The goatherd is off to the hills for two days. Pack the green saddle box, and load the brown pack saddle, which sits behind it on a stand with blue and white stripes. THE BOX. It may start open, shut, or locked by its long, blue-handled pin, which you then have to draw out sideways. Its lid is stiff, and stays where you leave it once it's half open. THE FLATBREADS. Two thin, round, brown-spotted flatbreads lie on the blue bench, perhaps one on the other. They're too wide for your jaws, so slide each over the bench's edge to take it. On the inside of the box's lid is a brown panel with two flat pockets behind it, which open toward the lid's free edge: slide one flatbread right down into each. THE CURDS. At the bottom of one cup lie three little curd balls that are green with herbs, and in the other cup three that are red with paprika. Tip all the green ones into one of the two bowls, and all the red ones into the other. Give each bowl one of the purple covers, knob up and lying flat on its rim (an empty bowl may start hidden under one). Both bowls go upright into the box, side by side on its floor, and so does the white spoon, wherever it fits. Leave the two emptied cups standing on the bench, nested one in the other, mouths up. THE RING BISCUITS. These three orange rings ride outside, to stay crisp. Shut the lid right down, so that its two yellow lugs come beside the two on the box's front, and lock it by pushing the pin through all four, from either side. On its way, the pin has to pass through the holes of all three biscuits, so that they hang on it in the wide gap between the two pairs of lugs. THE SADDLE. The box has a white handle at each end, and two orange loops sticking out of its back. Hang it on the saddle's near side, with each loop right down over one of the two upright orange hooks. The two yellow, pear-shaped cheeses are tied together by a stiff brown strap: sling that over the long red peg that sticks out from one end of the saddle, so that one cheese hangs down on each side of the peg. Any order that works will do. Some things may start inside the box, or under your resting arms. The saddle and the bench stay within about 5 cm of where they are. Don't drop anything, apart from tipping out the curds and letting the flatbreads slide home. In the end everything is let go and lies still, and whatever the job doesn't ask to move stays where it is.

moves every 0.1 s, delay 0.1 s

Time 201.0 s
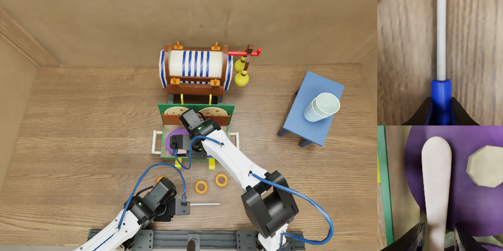C570 R498701293483598498500502600025 L480716241533594501503500400015

R501475510504502504500 L505465513506497495490
R501472512505502504500 L500455516507493494490
R498472512506501505500 L500464516507493494490
R499460517508502505500 L488476512505489496490
R500448520510502504500 L473485503501485499490
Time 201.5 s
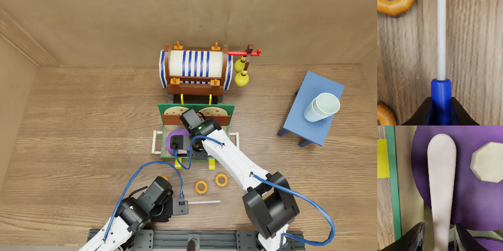C570 R499699292484599497500503600025 L478706243535594505507503400015

R499444522511502505500 L470487501501485499490
R497442526515501503505 L469484505503483498490
R497443527517501501505 L466483505503482498490
R498451525516501500500 L472483506504485498490
R500451529518502498505 L473482506505487498490
